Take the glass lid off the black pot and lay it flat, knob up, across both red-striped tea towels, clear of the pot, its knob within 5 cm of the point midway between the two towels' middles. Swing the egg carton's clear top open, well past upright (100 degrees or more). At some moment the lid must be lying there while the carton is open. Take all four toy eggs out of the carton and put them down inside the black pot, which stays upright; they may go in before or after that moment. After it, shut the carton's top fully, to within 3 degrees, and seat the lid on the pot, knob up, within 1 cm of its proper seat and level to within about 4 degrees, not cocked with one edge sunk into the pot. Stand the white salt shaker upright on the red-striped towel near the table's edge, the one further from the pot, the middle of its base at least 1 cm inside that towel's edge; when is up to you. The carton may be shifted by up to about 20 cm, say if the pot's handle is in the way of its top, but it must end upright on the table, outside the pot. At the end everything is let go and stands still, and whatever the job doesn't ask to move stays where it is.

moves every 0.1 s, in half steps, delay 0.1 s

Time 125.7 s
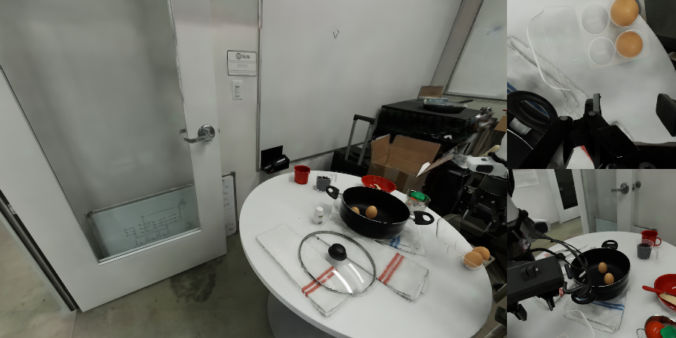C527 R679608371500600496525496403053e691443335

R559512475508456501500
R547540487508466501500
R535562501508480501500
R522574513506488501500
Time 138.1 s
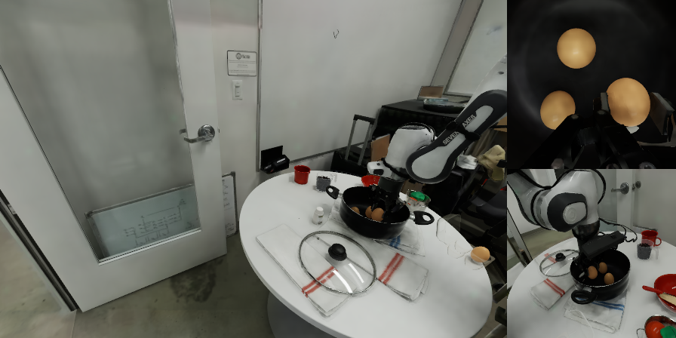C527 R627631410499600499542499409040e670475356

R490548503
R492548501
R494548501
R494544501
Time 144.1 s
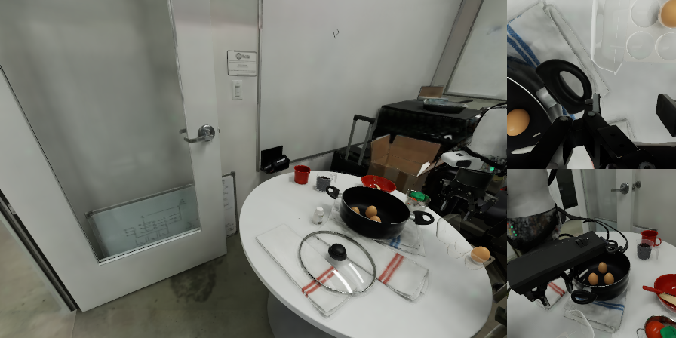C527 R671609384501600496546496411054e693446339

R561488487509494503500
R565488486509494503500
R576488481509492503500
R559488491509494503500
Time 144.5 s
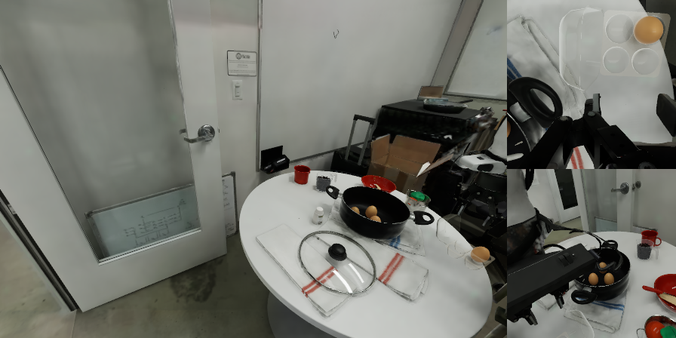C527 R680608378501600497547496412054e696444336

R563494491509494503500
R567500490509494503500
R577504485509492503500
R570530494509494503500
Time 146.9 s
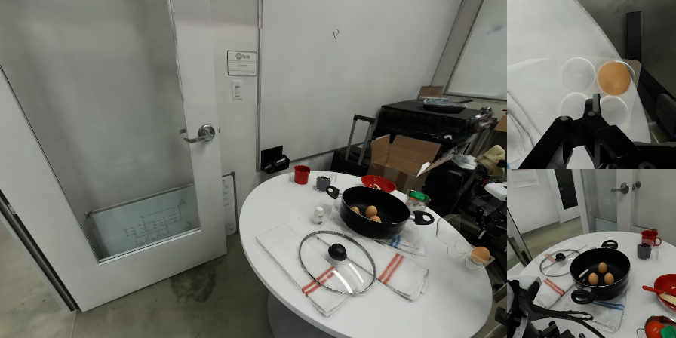C527 R698627372500600499550499414054e699461351

R503508508
R504502501
hold
R502496500
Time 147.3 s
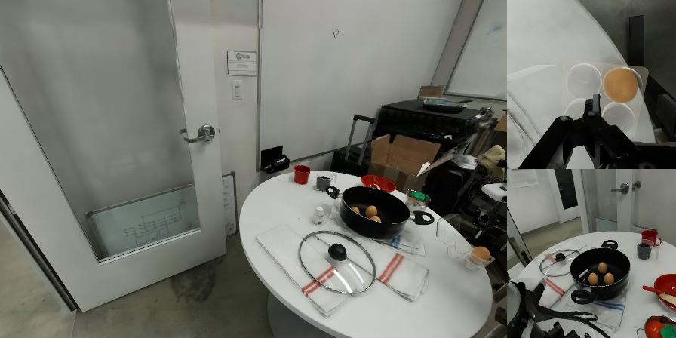C527 R699629373500600500551500414054e697462352

R500496498
R500496498
R500496498
R500496498
R500496498
R500496498
R500496498
R500496498
R500496498
R500496498
R500496498
R500496498
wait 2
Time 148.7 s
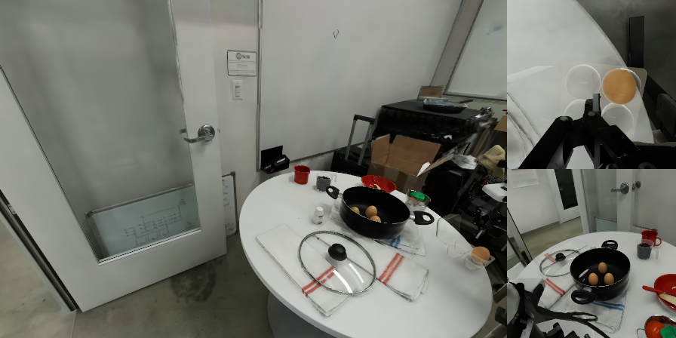C527 R699629373500600500551500414054e697462352

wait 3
R496516501
R496532503
R498544502
R498552502
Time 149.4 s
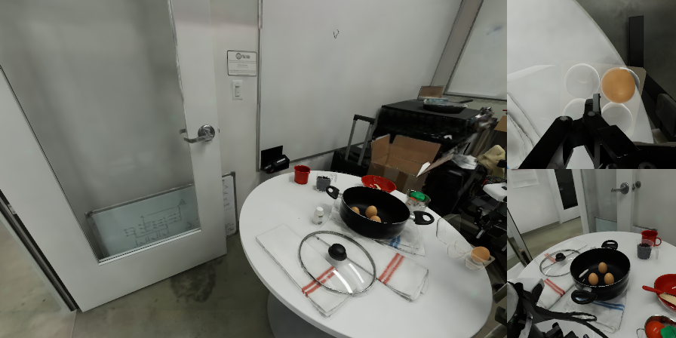C527 R699629373500600500551500414054e697462352

R497556507
R497550509
R498546510
R498542510
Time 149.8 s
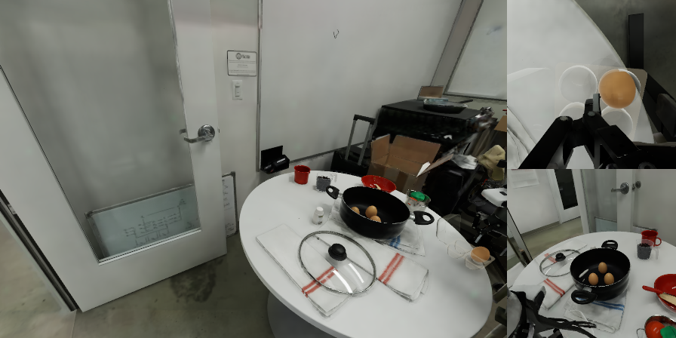C527 R699633372500600500550500414054e697466355

R498542510
R498542510
R497540509
R499534508
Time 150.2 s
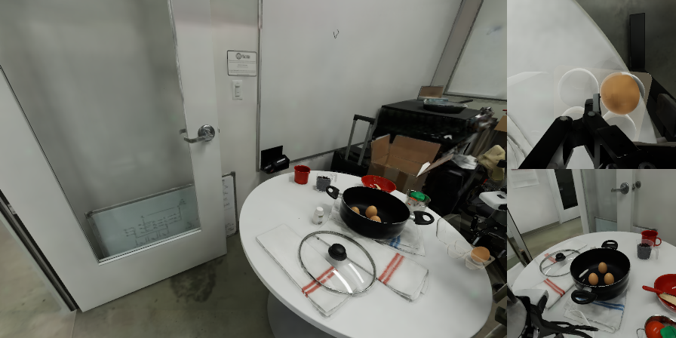C527 R699636372499600500550500414054e697469356

R499530508
R499524508
R499522508
R499520508
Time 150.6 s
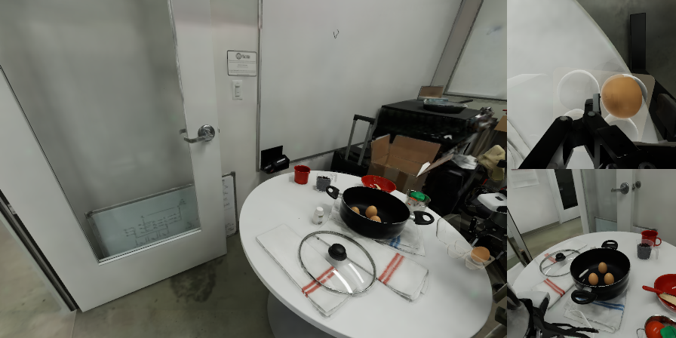C527 R699637373499600500550500414054e697471357

R499520506
R501518504500498498460
R503514504500500498460
R505508503500500500460
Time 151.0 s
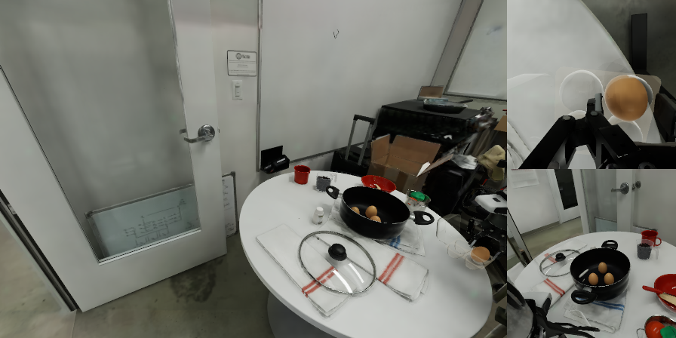C527 R698639373500600500551500414045e696473358

R504502501500502500460
R504502501500502500461
R504502501500502500461
R504502499500502500461
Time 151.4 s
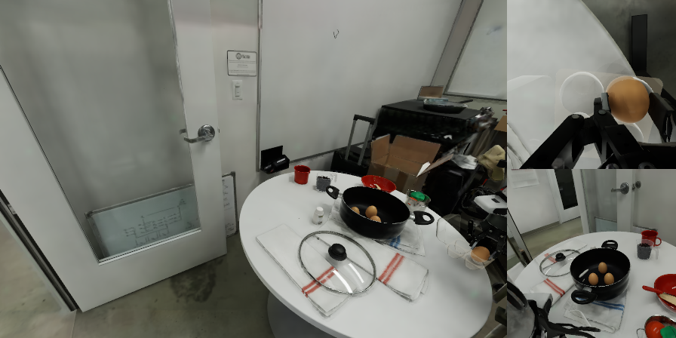C527 R698640373500600500552500414039e695473358

hold
hold
hold
hold
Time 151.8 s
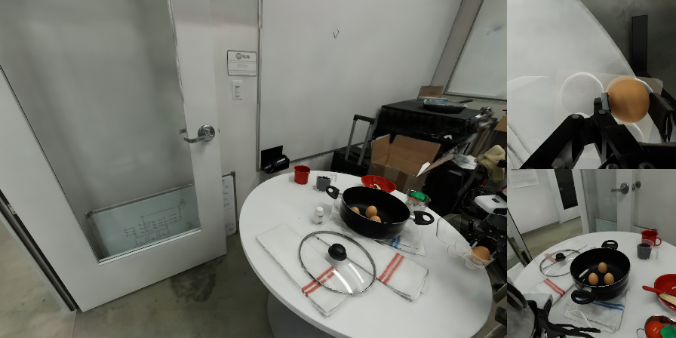C527 R699640374500600500551500414039e696474358

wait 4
R501484494
R500468488
R500438488
R498408488
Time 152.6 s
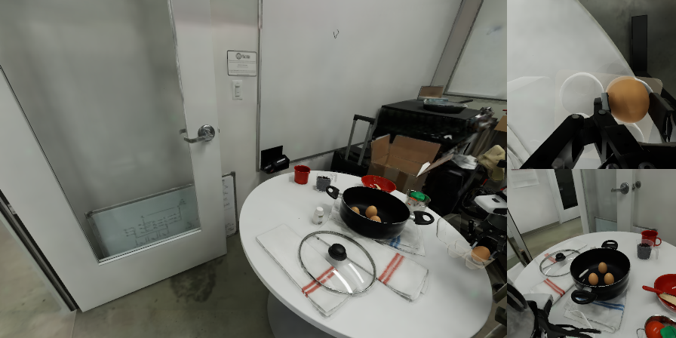C527 R699639374500600500551500414039e696472358

R496364488
R496328486
R497352482
R484344484
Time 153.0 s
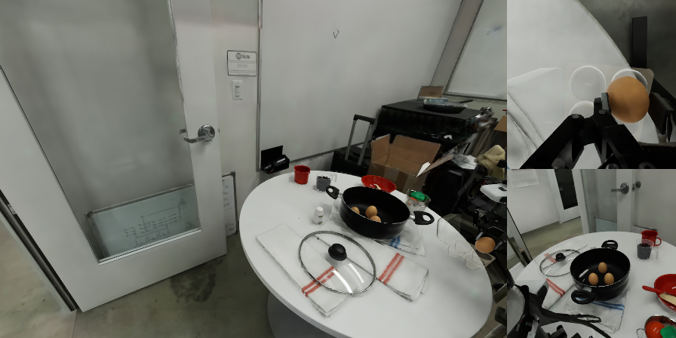C527 R699628375500600501551501414039e698462351

R469342484
R443368494
R434394504
R426424507
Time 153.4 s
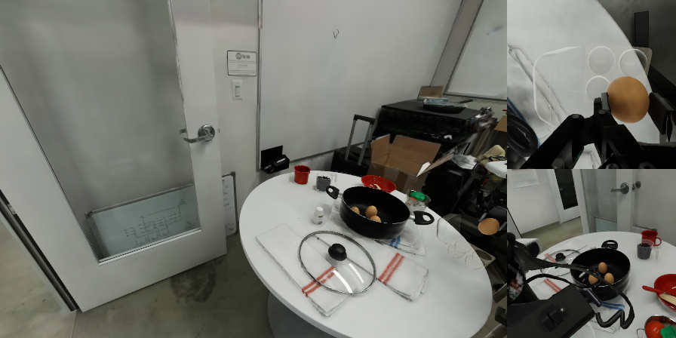C527 R692608379498600502550502414039e703446337

R439450501
R436468503
R435478514
R425482523
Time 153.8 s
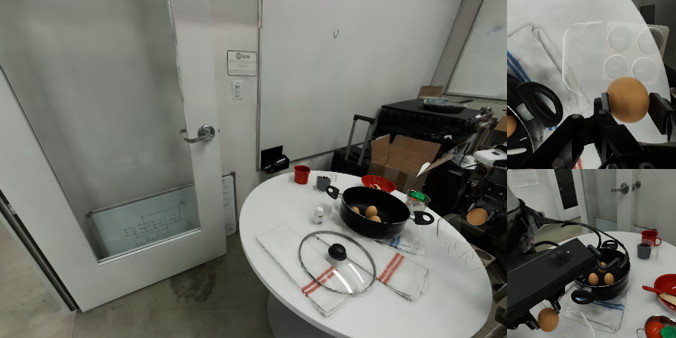C527 R683604381498600501551502414039e701442333

R435486522
R429490525
R425494525
R418494530
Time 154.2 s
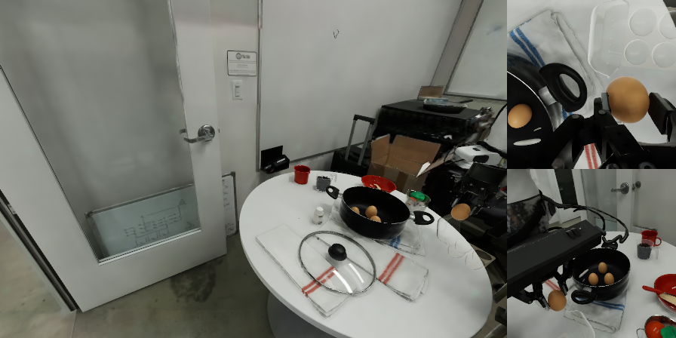C527 R671603386499600502551502414039e696443335

R429496525
R427496525
R423496528
R416494531
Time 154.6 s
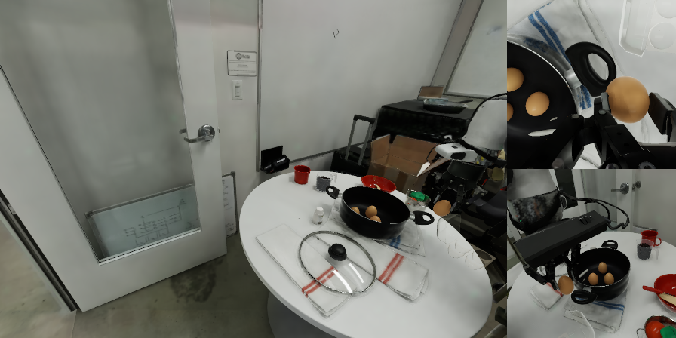C527 R661604390499600502551502414039e692445337

R429494525
R427494525
R425494527
R416494531
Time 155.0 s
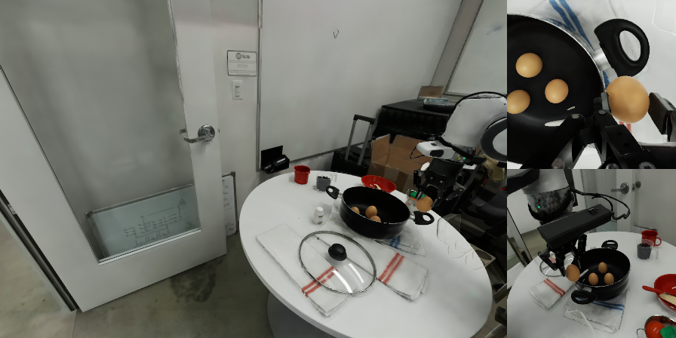C527 R649604396499600502551502414039e687448340

R429494525
R425494525
R421494526
R414494531
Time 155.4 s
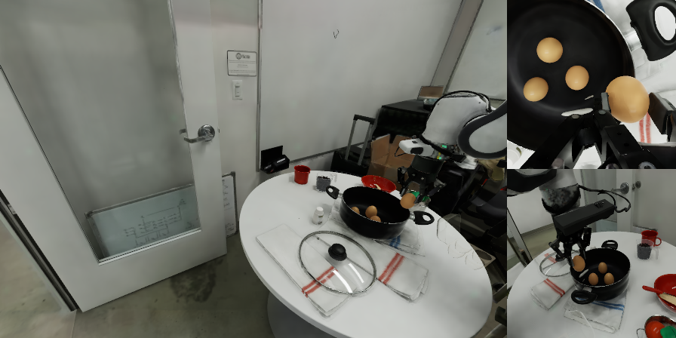C527 R639604400499600502551502414039e683451342

R427494525
R425500525
R423506526
R416510531
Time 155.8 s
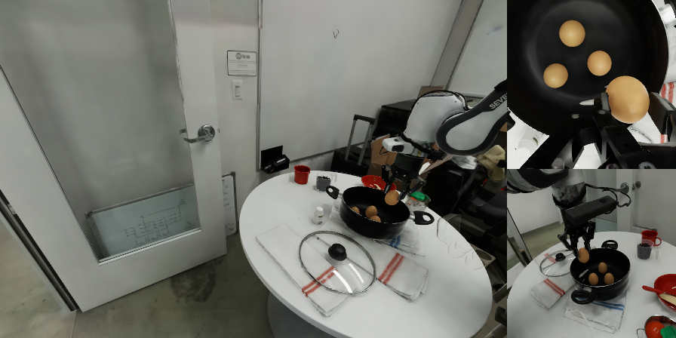C527 R628605405499600502551502414039e678455345

R429508523
R440530519
R452550515
R458570516
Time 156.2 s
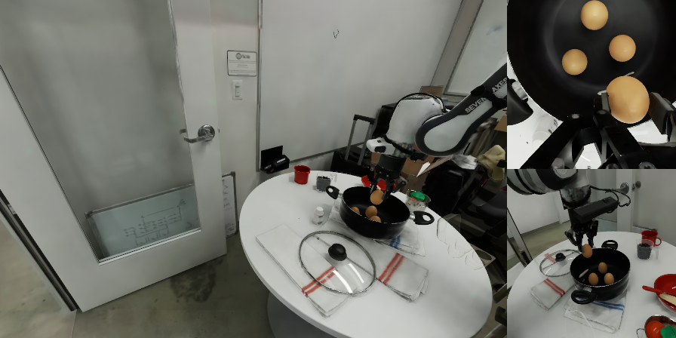C527 R618608409499600502551502414039e673461349

R470558515
R479566511
R487570510
R491572509
